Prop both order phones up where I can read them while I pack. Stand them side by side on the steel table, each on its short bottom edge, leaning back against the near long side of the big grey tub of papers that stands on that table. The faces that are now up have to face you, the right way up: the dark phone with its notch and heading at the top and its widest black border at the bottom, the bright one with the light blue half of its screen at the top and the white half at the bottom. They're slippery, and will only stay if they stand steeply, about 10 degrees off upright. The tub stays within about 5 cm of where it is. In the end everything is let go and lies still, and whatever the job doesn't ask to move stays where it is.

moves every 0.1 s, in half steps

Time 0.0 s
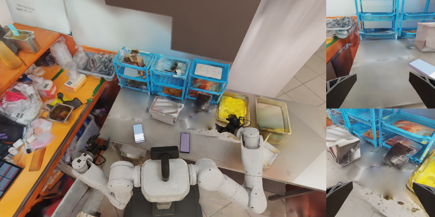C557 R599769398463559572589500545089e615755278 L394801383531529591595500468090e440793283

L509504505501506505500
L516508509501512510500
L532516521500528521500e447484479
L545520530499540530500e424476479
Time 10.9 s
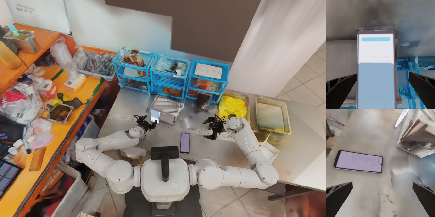C557 R572792393438576519500476597089e626732304 L475809425542547578412501547089e393740332

R460548489500446479500 L365470503491542508500
R459546490500446479500 L345472529495530509500
R458546489499444481500 L350478536498518508500
R462546490499446481500 L394488529499508506500e491498479
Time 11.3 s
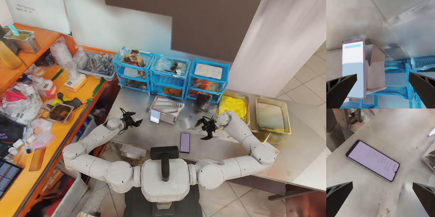C557 R564801391446584496459478588089e623721323 L450805429556552565424500565089e385731322

R462546490499446481500 L427494523e495506488
R459546490501444482500 L470500508
R459546490501444482500 L486502501
R461544491501444482500
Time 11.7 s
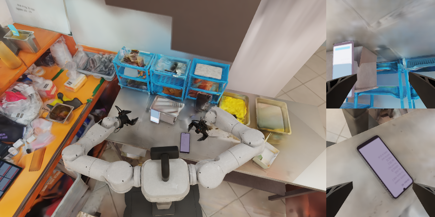C557 R556810389463590478425484564089e614715341 L443804430555553565424499565089e385732320

R460542493501444482500
R457542494500444484500
R457540494500444484500
R462536494500450484500
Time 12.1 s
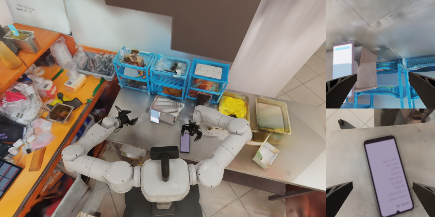C557 R549819387485593468405495530089e601714356 L443804430555553565424499565089e385732320

R465532496501456487500
R476524498501470491500
R483514497500482496500
R493506500499492497500
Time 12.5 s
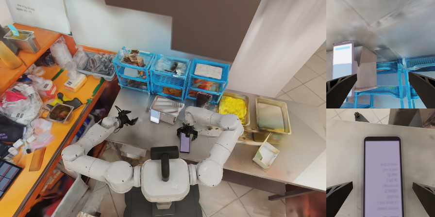C557 R544823387497594466401500511089e593715362 L443804430555553565424499565089e385732320

hold
hold
hold
hold
R500508496
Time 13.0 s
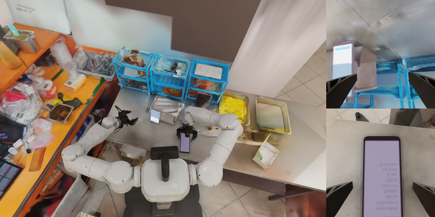C557 R544823387497594466401501510089e592716363 L443804430555553565424499565089e385732320

R500518493
R499526490
R500528488500498500500
R500528488
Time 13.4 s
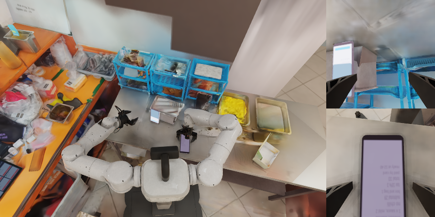C557 R544828385497594466400501509089e592718363 L443804430555553565424499565089e385732320

R499526490
R498516492
R500510496
R501506498
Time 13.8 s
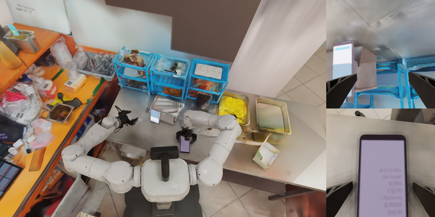C557 R544831384497594466400501509089e591720364 L443804430555553565424499565089e385732320

hold
R500502500500500500465
R500502500500500500465
R500500500500500500478
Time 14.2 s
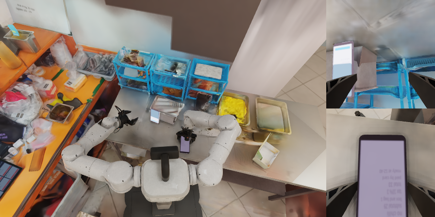C557 R544831384497594466400500509074e591720364 L443804430555553565424499565089e385732320

R500500500500500500481
R500500500500500500481
R500500500500500500481
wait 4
R494490503503500499490
R486480508504502498490
R464452519515502490490
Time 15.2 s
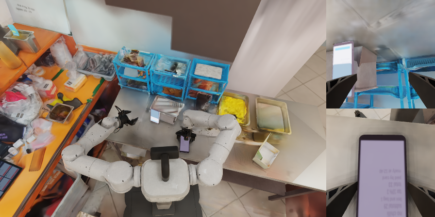C557 R543829385500595469401503511074e590718364 L443804430555553565424499565089e385732320

R445432528527504485490
R424424535539502483490
R422428538548500477490
R421438537551498479490
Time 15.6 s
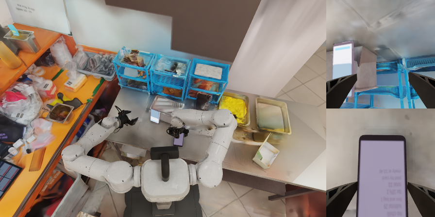C557 R529815394513599499403513518074e580708367 L443804430555553565424499565089e385732320

R422450538553498480490
R432462542555498485490
R432466546557496489490
R441478551555498492490
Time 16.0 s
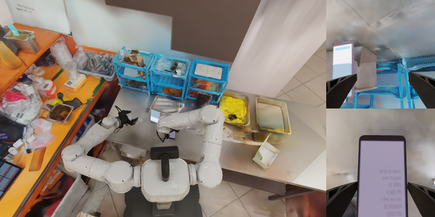C557 R515807404523589539404514525074e563703370 L443804430555553565424499565089e385732320

R446490554556498495490
R455500550556500495490
R459508543556504495490
R470512531550506494490
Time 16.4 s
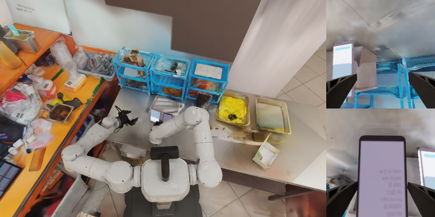C557 R507807415526566571405504532074e543707371 L443804430555553565424499565089e385732320

R478512522543506493490
R488508514531506495490
R492506507518502497490
R497500505508502498490
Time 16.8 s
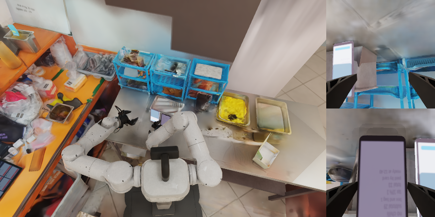C557 R504809417531550581406501535074e529713368 L443804430555553565424499565089e385732320

hold
hold
hold
hold
R503500506
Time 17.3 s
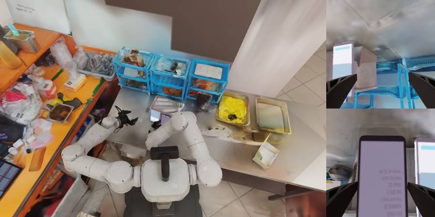C557 R504809418531550581406501535074e528713368 L443804430555553565424499565089e385732320

R504502514
R507506520
R508506526502502501490
R508508523502504501490
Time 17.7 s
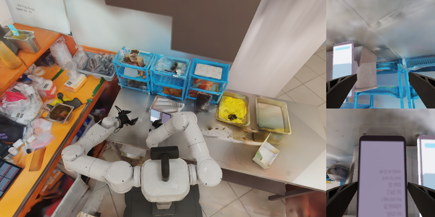C557 R505810421532549581407501536074e530715369 L443804430555553565424499565089e385732320

R505508519
R503508511
R503506506
R501504503500500500516e511510504
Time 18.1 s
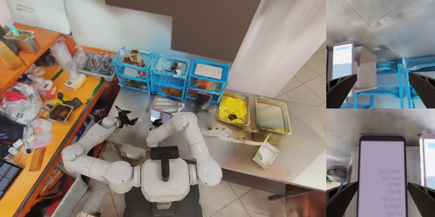C557 R506811423532549581407501537075e530716369 L443804430555553565424499565089e385732320

R501502503500500500516e511508504
R500502500499502502513
hold
hold
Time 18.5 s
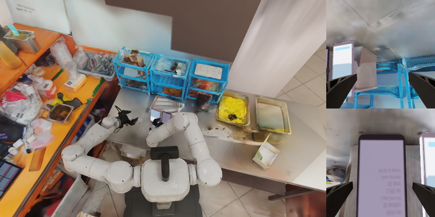C557 R505811424532549581407500537089e531717370 L443804430555553565424499565089e385732320

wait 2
R498496492
R496492484
R489482464497494501500
R484476444495488501500
